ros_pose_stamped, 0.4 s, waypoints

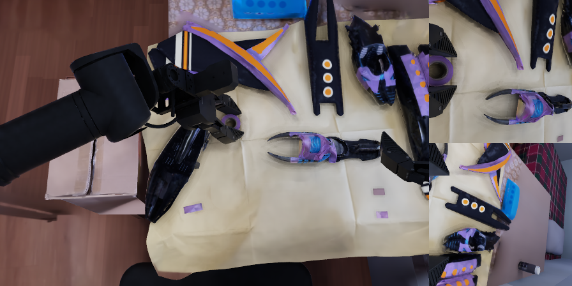R 377 -336 168, 79 23 -57, 28 -96 1, 108. L 435 -44 17, 5 -55 -83, -100 -9 0, 42. Camera 152 4 794, 29 0 -96, -1 -100 0
right_pose: {position: {x: 0.3765, y: -0.3361, z: 0.1682}, orientation: {x: -0.877, y: -0.130, z: -0.458, w: 0.062}}
right_gripper: {position: 0.1078}
left_pose: {position: {x: 0.4348, y: -0.0440, z: 0.0167}, orientation: {x: 0.704, y: -0.648, z: 0.216, w: 0.195}}
left_gripper: {position: 0.0423}

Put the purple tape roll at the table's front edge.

left_pose: {position: {x: 0.4224, y: -0.0416, z: 0.0284}, orientation: {x: 0.708, y: -0.648, z: 0.206, w: 0.193}}
left_gripper: {position: 0.0302}
